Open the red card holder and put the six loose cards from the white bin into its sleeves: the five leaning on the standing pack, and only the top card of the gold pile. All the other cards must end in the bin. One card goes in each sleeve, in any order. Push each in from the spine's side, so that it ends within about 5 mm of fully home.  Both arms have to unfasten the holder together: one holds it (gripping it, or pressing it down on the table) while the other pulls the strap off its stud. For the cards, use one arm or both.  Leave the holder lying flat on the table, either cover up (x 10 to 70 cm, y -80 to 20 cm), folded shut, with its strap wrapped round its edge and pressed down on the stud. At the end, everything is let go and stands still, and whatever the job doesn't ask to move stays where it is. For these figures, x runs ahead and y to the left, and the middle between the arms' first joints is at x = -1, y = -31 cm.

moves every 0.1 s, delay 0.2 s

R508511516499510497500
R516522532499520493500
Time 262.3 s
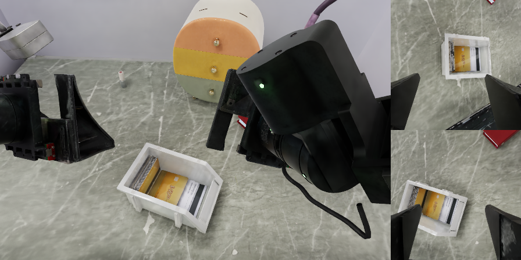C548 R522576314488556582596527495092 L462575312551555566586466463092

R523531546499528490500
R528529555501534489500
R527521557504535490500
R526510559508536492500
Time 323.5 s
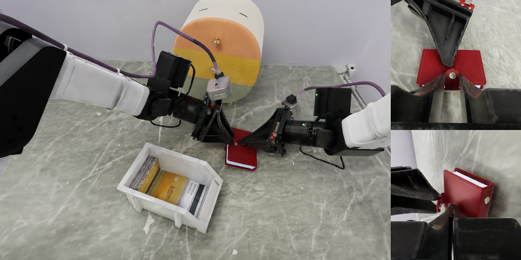C548 R533619346419539544543590498000 L527612343595529484485494401019

R508513497496503496500 L495513502497497504500
R508512497496503496500 L496512501497498504500
R508511497496503496500 L497511500497498503500
R507507499497503497500 L500510496497500503504
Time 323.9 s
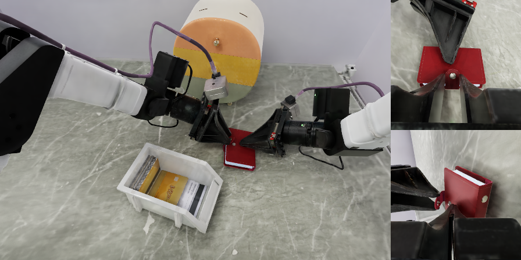C548 R533620346420542544544589496000 L525613346595530487489493401016

R506506499498503497500 L510512482496505502504
R506506499498503497500 L514512476495507501500
R506506499498503497500 L500500500500500500500
R506506499498503497500 L500500500500500500500
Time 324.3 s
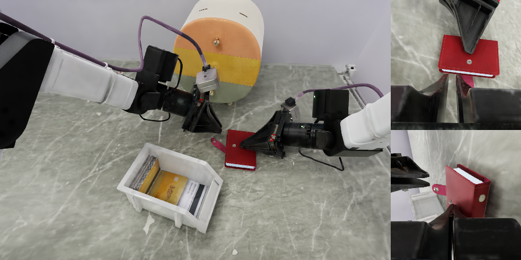C548 R533620346420541544544590496000 L522613350595531493494495400007

R506506499498503497500 L495500505
R506506499498503497500 L496500504
R506506499498502497500 L496500504
R506506499498503497500 L496500504
R506506499498503497500 L496500504
R506506499498503497500 L496501504
R506506499498502497500 L497500503
R506506499498503497500 L498500502
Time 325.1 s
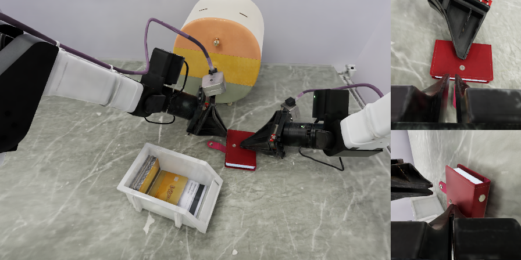C548 R533620346420541544544590496000 L523613349595531492493495400007

R506506499498503497500
R506506499498503497500
R506506499498503497500
R504495501502501499490 L500500499492492499514
R501484503505500500500 L500499499484485499500
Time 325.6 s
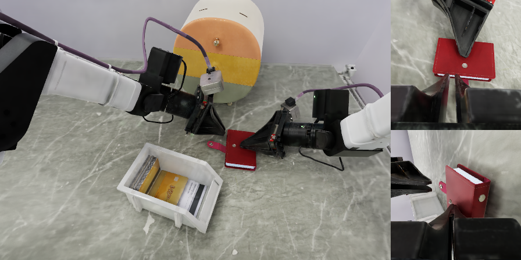C548 R533620346420541543544590496000 L523613349595531493494495400007

R508484502503501498500 L500499499477477498500
R515484500501502496500 L501497498473474498493
R521484499500503495500 L503492500473471497495
R525484500500503495500 L503489502473470496500
